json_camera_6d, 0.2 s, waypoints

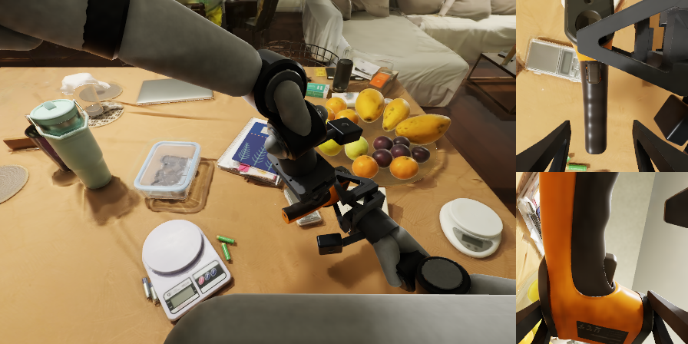R 159 30 524, -48 -62 62, -22 -61 -77, 72. L 92 33 469, 32 54 78, 47 62 -63, 50. Base. Camera 549, 0 -70 -71
{"right": {"position": [0.159, 0.030, 0.524], "rotation": [-0.852, 0.501, -0.155, -0.217, -0.606, -0.766], "gripper": 0.072}, "left": {"position": [0.092, 0.033, 0.469], "rotation": [0.823, -0.565, 0.055, 0.469, 0.622, -0.627], "gripper": 0.050}, "base": [0.000, 0.000, 0.000]}

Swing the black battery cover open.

{"right": {"position": [0.159, 0.029, 0.524], "rotation": [-0.853, 0.499, -0.155, -0.218, -0.608, -0.763], "gripper": 0.032}, "left": {"position": [0.093, 0.038, 0.474], "rotation": [0.823, -0.565, 0.067, 0.474, 0.614, -0.631], "gripper": 0.051}, "base": [0.000, 0.000, -0.001]}
